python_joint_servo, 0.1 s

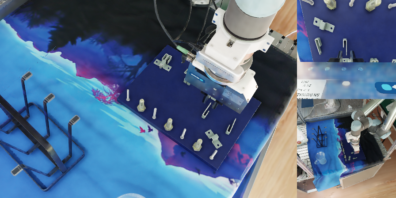R joints 26 -98 123 -114 -90 20, 299 275 53, 0 -1 -100, 13 -99 1, 19. Camera 704 390 725, -39 -30 -87, -68 73 5
arm.servo_j([0.461, -1.713, 2.147, -1.997, -1.563, 0.352])
arm.gripper.move(0.019)

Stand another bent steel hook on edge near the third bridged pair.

arm.servo_j([0.457, -1.709, 2.144, -2.007, -1.561, 0.340])
arm.gripper.move(0.020)
